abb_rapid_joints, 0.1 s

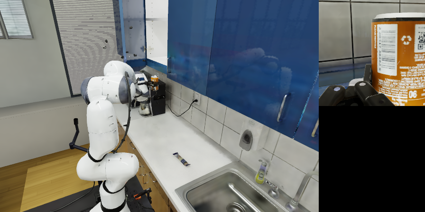R joints 67 2 -14 -111 -111 149 118, 492 562 532, 90 40 -16, -40 92 1, 58. Camera -70 -620 941, 41 81 -42, 89 -45 0
MoveAbsJ [67.4,2.4,-14.3,-110.5,-110.7,148.7,118.4], vmax, fine, tool0;
g_MoveTo 57.8;

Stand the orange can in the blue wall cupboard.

MoveAbsJ [65.8,1.9,-14.7,-102.5,-97.9,155.6,101.4], vmax, fine, tool0;
g_MoveTo 17.5;
